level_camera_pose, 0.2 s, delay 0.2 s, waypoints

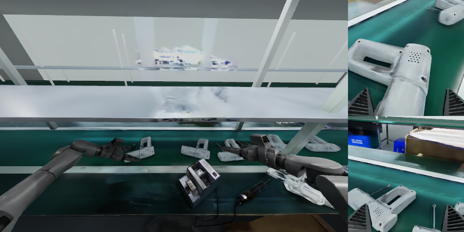R 353 464 439, -30 50 81, 94 0 35, 119. L -275 622 489, 63 65 43, 57 -1 -82, 119. Base. Camera 665, 1 51 86, 100 -1 0
R588616360470550581594500535119 L431655372563565543557499418119 B500500500

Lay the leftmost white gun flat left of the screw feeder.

L434660375563565544558499418119 B499500500
